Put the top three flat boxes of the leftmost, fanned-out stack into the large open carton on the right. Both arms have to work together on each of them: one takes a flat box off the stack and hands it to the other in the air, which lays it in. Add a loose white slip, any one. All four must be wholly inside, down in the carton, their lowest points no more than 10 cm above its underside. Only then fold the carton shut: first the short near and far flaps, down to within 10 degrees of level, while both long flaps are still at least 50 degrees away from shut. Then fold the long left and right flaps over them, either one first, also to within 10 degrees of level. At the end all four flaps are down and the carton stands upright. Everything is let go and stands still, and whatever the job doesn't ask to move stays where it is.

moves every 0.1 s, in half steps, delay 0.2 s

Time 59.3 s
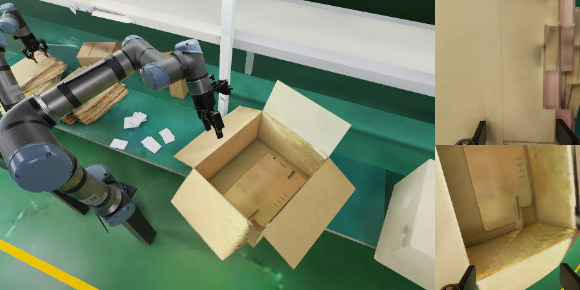C556 R500684386525588461547453425087 L222755588505600492554504584075

L470500467
L470498465
L467498464
L467500464
L466500462
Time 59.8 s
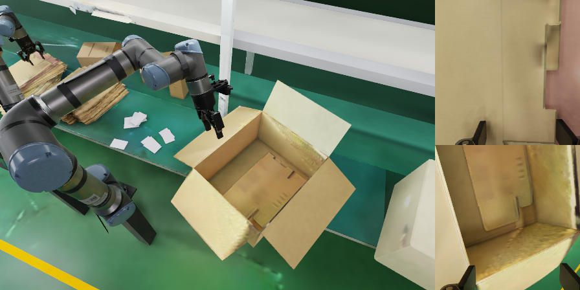C556 R500684386525588461547453425087 L218755583505600492554504584075

L473500468
L480490478
L489478490
L471456469506502498500
L451436447508506494500
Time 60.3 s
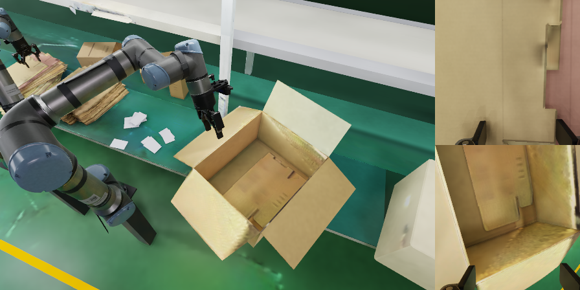C556 R500684386525588461547453425087 L214755578505600492554504584075

L430420424514508492500
L418412407517510488500
L410406397519512488500
L408404394519512488500
L406404393519512488500
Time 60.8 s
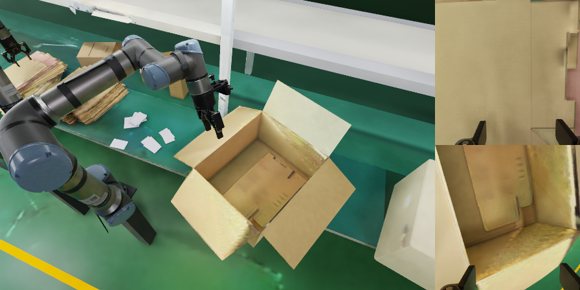C556 R500684386525588461547453425087 L205745569509600497557497582075

L406402393519512488500
L405402391520512487500
L405402391520512485500
L405402391520512485500
L407404390520512487500
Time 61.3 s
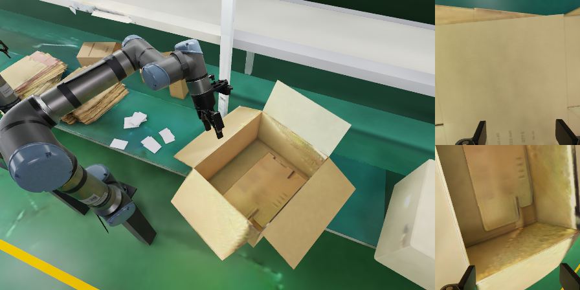C556 R500684386525588461547453425087 L190730553516599506562486577075

L429426417515508489500
L452446445510506493500
L473468468507504497500
L487482484
L495490493
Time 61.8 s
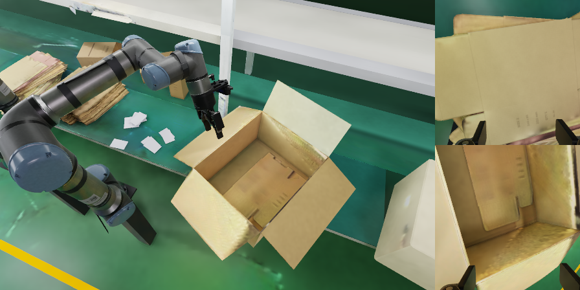C556 R500684386525588461547453425087 L179719540522597513564476573075

L497494497
L500496500
hold
hold
hold
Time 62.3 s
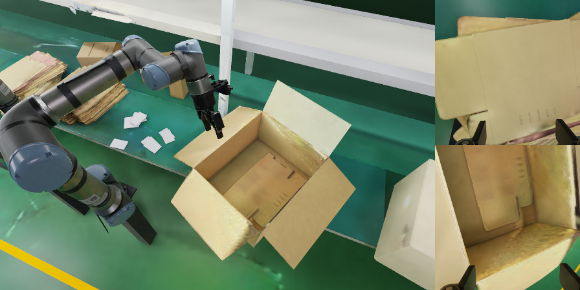C556 R500684386525588461547453425087 L178718539522597514565475572075

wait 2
L498506501499500498500
L490514498499504492500
L478528494497510484500
L463544490500516474500
L448560486501522462500
L435574480505526452500
L422586475512528442500
